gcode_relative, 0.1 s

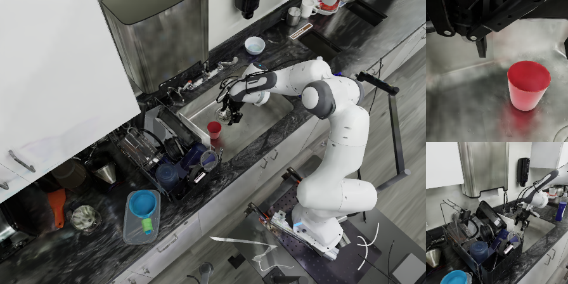R 607 -81 176, 10 44 -89, 94 -34 -6, 88. Camera 49 510 1491, 34 -31 -89, -67 -74 0

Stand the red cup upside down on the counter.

G91 G1 X1.7 Y-3.1 Z-9.9 A3.6 B-1.4 C1.2 S88.2
